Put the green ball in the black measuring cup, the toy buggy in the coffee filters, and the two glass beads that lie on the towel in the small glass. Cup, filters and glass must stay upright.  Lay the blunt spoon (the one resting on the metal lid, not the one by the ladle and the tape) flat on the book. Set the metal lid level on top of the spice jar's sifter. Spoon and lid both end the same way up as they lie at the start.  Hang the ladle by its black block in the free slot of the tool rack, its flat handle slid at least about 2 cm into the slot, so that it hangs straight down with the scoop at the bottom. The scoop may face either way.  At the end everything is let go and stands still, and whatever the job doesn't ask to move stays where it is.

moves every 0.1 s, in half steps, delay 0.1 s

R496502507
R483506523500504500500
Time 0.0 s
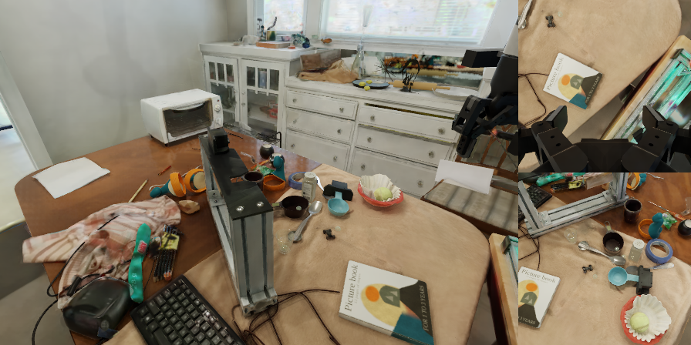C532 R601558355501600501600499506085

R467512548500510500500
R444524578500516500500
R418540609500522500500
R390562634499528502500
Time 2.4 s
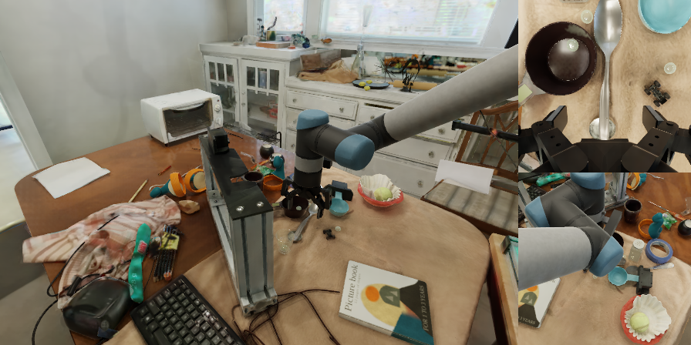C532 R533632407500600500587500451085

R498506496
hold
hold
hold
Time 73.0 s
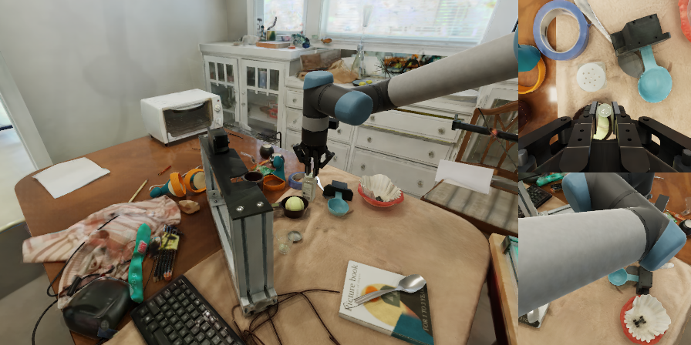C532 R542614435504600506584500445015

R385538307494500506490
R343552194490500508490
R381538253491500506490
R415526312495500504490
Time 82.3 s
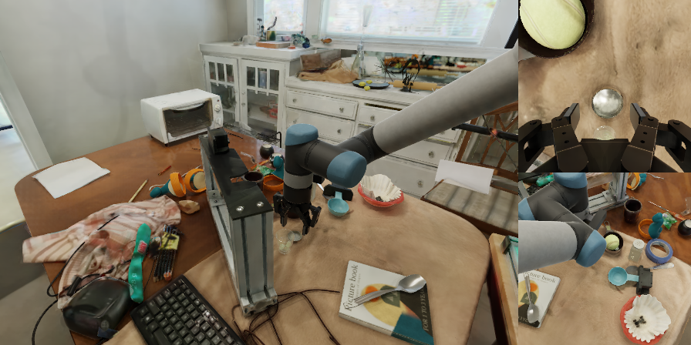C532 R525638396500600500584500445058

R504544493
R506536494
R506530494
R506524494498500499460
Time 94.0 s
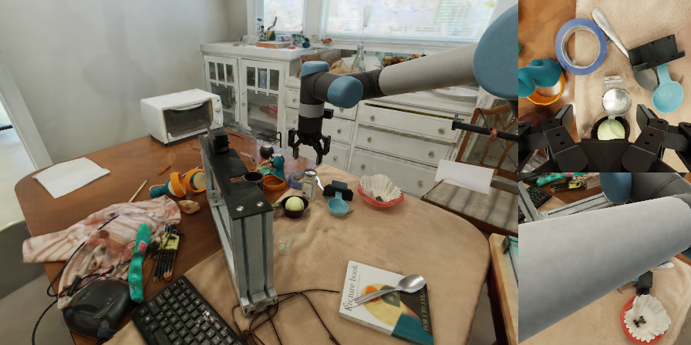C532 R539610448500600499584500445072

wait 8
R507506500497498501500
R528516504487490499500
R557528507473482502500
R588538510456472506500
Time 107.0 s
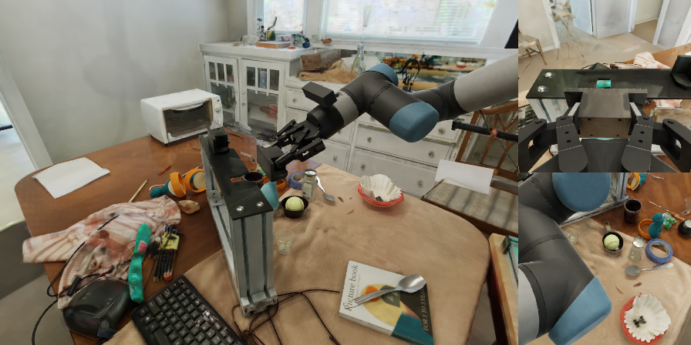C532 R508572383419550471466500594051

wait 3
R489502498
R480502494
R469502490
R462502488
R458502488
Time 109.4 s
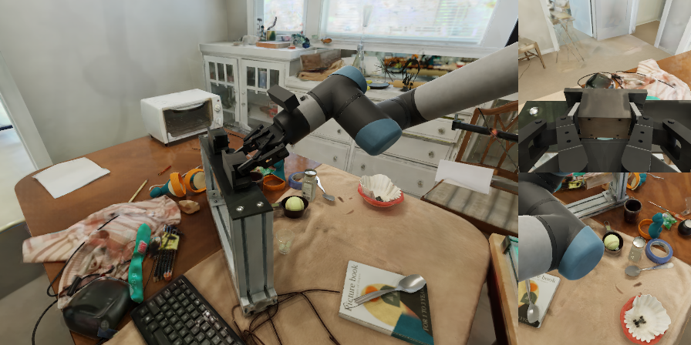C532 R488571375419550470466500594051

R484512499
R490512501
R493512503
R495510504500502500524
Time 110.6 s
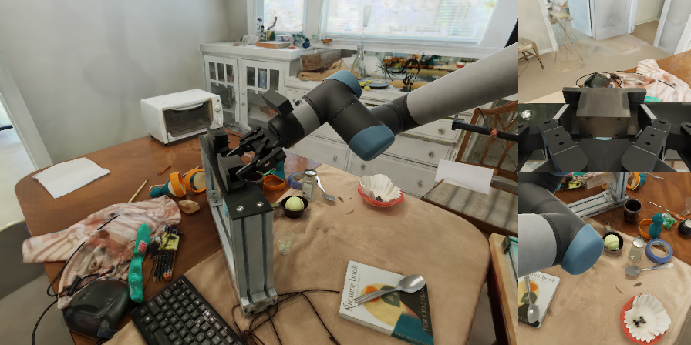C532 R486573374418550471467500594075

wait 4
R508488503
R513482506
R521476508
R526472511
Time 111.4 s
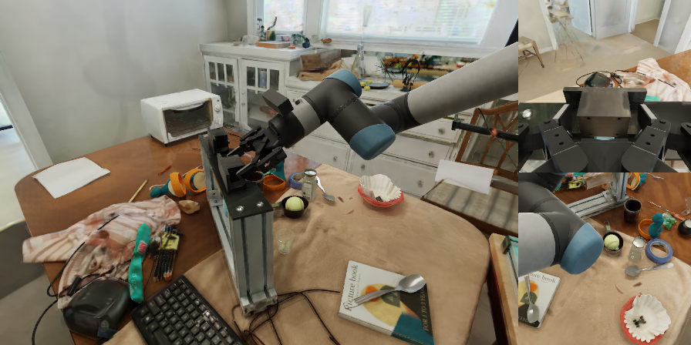C532 R486573374419551471467500594075

R530472512
R530472512
R533472511
R533472511
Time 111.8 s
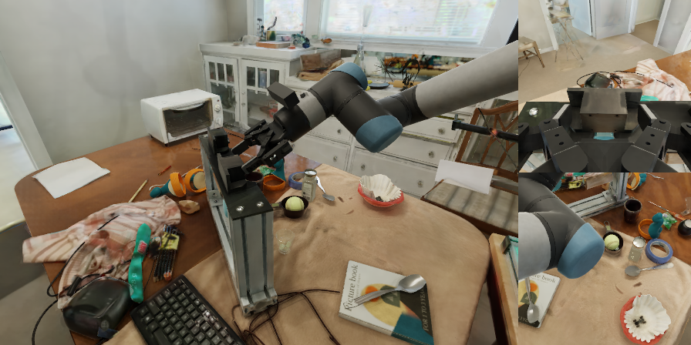C532 R489569376419551471467500594075

R533470511
R532470513
R532470513
R532470513
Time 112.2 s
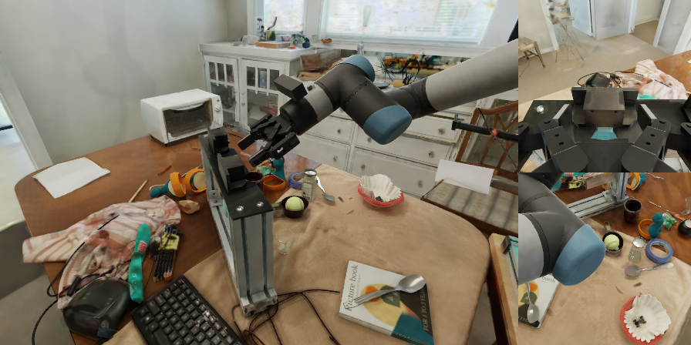C532 R492566377419551471466500594075

R525478509
R517484506
R511492505
R508496503
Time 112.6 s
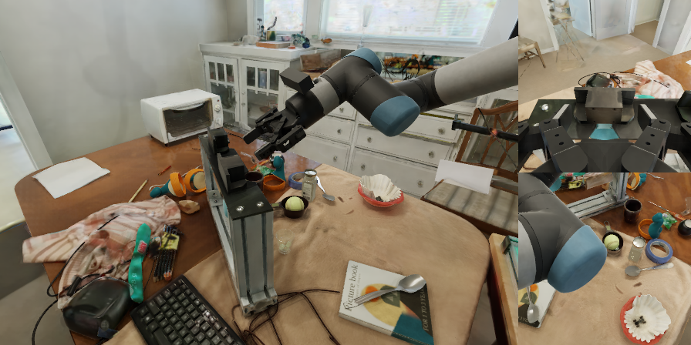C532 R495563378419551471466500594075

R505498503
R503498502
hold
hold
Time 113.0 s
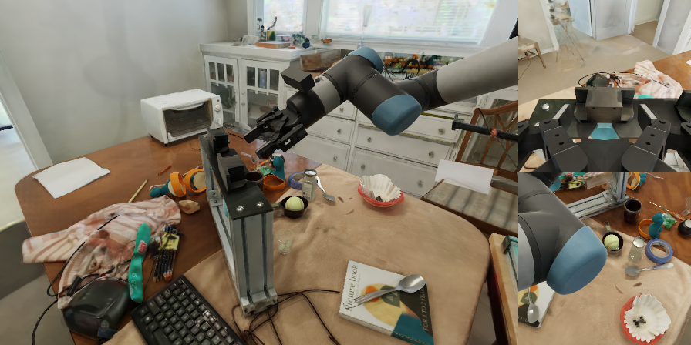C532 R496563378419551471467500594075

hold
hold
hold
hold
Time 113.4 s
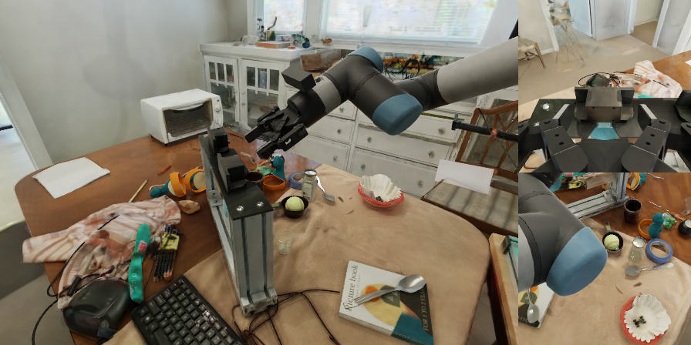C532 R496563378419550471467500594075

hold
hold
hold
hold
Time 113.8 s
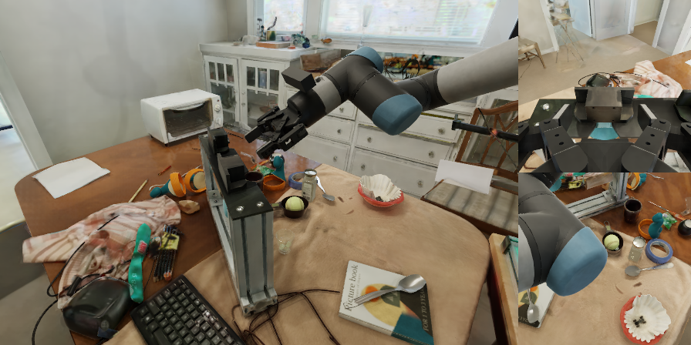C532 R496563378419550471467500594075

hold
hold
hold
hold
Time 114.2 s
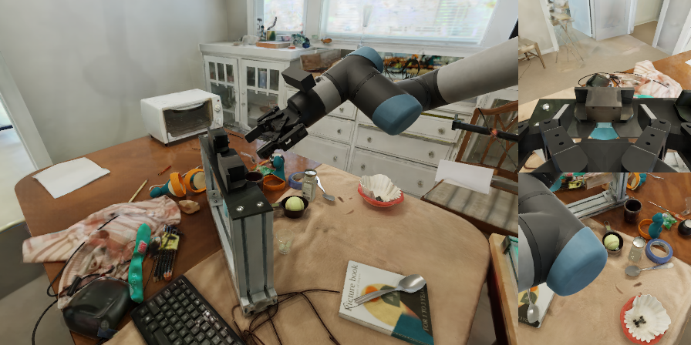C532 R496563378419550471467500594075

done
